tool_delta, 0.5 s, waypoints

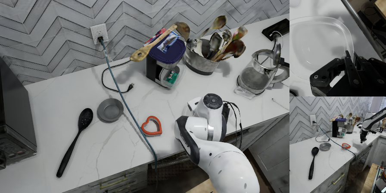R 251 1087 445, 4 100 8, -34 9 -94, 12. Camera 1138, 0 87 50, 100 0 0

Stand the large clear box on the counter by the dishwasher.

R496506503502497498489
